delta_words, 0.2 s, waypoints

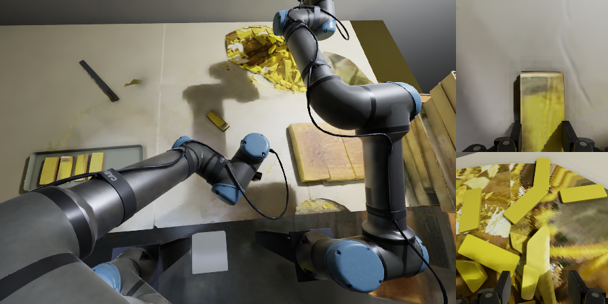R 348 652 882, 0 92 40, 98 7 -16, 59. L 86 749 182, 0 100 -1, 94 0 -33, 41. Camera 765, 4 93 36, 100 -4 0

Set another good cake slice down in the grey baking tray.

R left 27 up 3 near 42 tipnear 1 ccw 4 tipright 2 open 1 L up 10 tipaway 0 close 40
